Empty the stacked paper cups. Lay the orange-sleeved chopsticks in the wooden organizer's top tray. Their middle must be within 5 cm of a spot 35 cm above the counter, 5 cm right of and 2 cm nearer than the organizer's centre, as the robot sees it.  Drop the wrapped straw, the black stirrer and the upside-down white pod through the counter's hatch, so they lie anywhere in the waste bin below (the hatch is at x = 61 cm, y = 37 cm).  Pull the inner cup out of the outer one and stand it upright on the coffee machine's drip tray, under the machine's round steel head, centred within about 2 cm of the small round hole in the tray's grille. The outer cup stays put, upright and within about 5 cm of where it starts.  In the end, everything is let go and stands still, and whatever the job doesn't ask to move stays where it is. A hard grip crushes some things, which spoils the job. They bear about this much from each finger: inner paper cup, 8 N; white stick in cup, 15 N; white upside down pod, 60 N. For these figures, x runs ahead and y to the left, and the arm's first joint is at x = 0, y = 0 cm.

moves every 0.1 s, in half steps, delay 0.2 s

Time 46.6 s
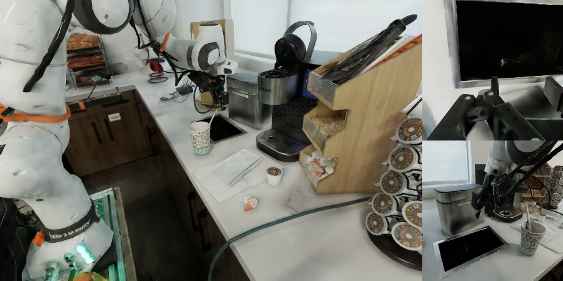C529 R501590483505596527452479585058e437485373

R485404399534462497500
R484422405534460499500
R485434413536460499500
R491450421538460501500
R495460426538460501500
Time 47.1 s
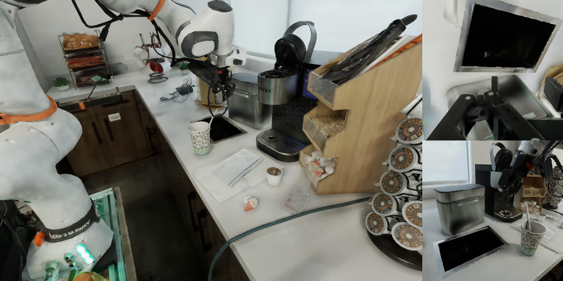C529 R501572465495587548436460566058e420475363

R498472434540460500500
R501480439543460502500
R502488445545460502500
R507492449547460503500
R510498454549460503500
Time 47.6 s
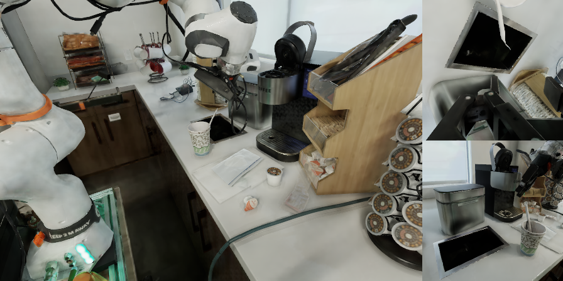C529 R502568449481576563425448540058e416474359

R516498457549458505500
R519500461551460505466
R522500469549462505466
R519500481541470502470
R513506492535474501480
